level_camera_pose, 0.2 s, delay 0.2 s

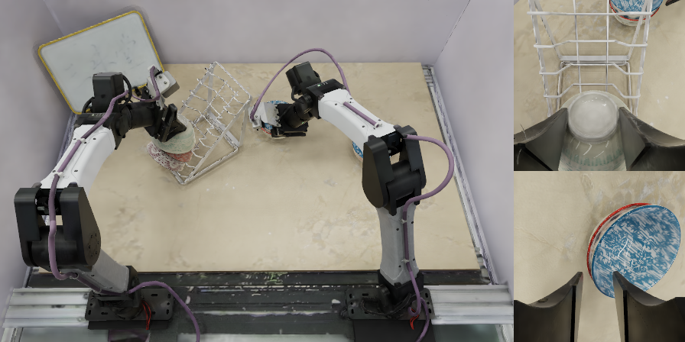R 84 877 621, -46 86 21, -17 -32 93, 31. L -195 776 576, 68 48 55, 63 1 -78, 52. Camera 963, 1 87 48, 100 -1 0
R521719405454586521483468593031 L451694394568548555563501422052

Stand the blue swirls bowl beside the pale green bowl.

R521721405454586521483469593000 L452698396563558552564500423012
